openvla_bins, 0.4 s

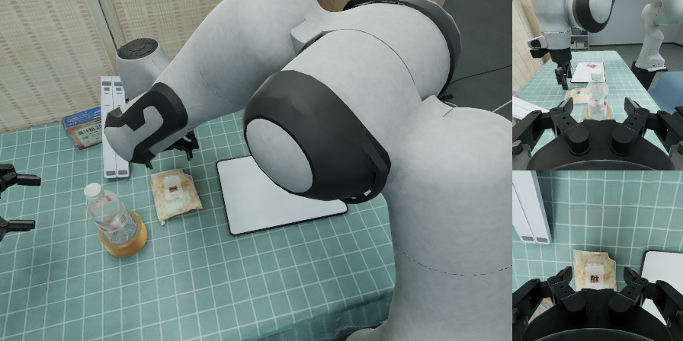R -209 -23 877, -3 55 83, 96 -22 18, 85. L -407 58 663, 88 8 46, 21 81 -54, 85. Camera 803, 1 -56 -83

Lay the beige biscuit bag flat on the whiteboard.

119 132 136 129 123 122 254 126 126 125 128 128 128 254
